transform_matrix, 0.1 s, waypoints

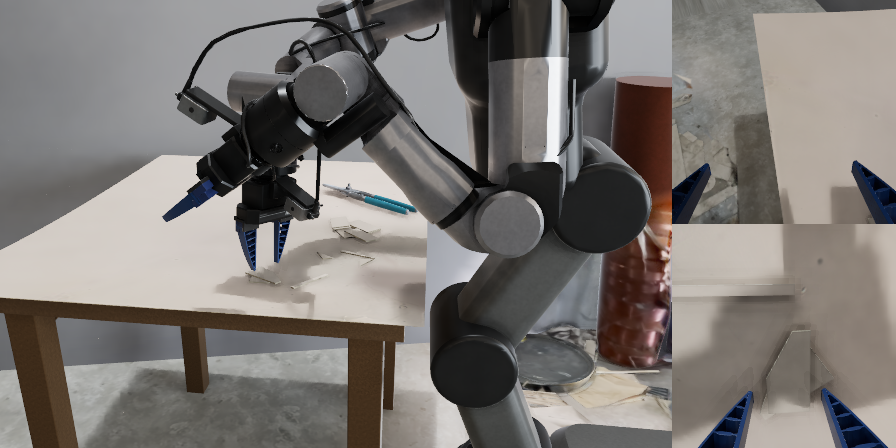R 369 58 44, 4 7 -100, 55 83 8, 50. L 430 214 196, 78 -13 -61, -15 -99 2, 101. Camera 113 1011 483, 13 -92 -36, -99 -14 0
right matrix: -0.833 0.552 0.043 0.369 0.553 0.830 0.067 0.058 0.001 0.079 -0.997 0.044; gripper: 0.050
left matrix: 0.601 -0.152 0.784 0.430 -0.080 -0.988 -0.131 0.214 0.795 0.016 -0.606 0.196; gripper: 0.101

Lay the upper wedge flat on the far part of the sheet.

right matrix: -0.833 0.551 0.047 0.370 0.553 0.830 0.075 0.059 0.002 0.089 -0.996 0.040; gripper: 0.049
